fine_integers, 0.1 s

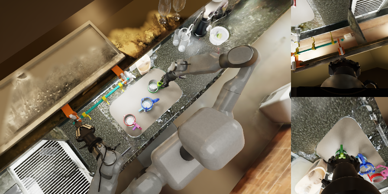R 422 -239 74, 21 26 -94, -78 62 0, 34. L 439 328 475, 94 16 -31, -6 95 29, 0. Camera 132 133 1272, 23 -18 -96, -62 -79 0
42240,-23852,7438,-12233,25475,2139,3375,43853,32791,47467,1396,18927,3253,0

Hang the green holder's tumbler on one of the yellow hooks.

42316,-23781,7976,-12242,25477,2142,0,43862,32777,47481,1394,18923,3245,0
